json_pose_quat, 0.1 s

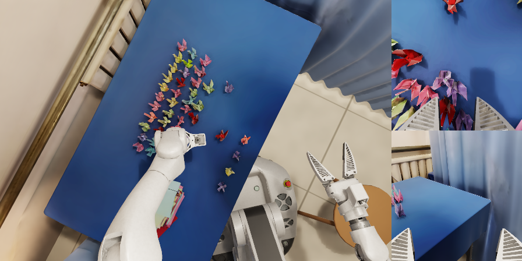R 336 -249 210, 93 2 -38, 3 -100 0, 119. L 471 249 102, 0 0 -100, -99 11 0, 49. Camera 444 184 1269, 5 0 -100, -21 -98 -1
{"right": {"position": [0.336, -0.249, 0.210], "rotation": [0.007, -0.829, -0.012, -0.558], "gripper": 0.119}, "left": {"position": [0.471, 0.249, 0.102], "rotation": [0.000, 0.666, -0.746, 0.001], "gripper": 0.049}}

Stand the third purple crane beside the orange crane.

{"left": {"position": [0.469, 0.250, 0.092], "rotation": [0.000, 0.676, -0.737, 0.000], "gripper": 0.045}}
